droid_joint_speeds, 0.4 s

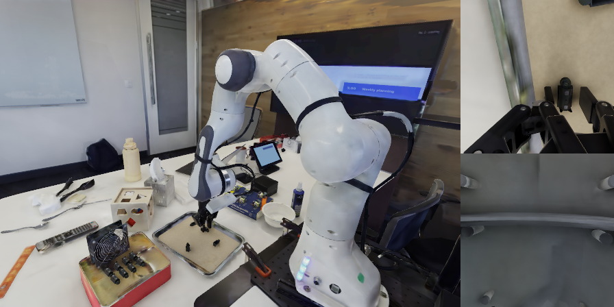R joints -4 51 0 -126 1 178 -7, 487 -31 20, -1 0 -100, -1 100 0, 33. Camera -131 487 664, 65 -68 -35, -70 -71 6

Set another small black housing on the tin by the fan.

[0.00, 0.00, 0.00, 0.00, 0.00, 0.00, 0.00, 0.62]
